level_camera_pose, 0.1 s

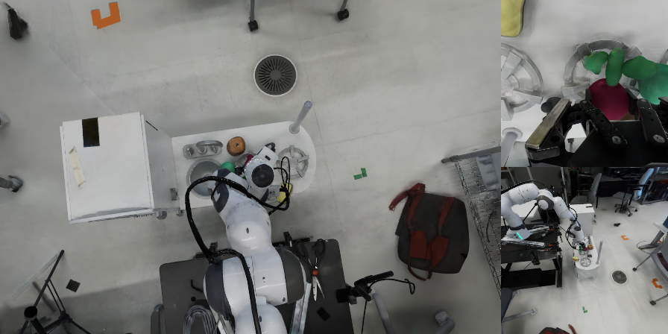R -3 1380 141, -10 98 17, -99 -8 -15, 49. Camera 1439, -1 99 10, 100 1 0
R499845285490598517401492485049

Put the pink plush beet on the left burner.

R499848286490598518401492486009
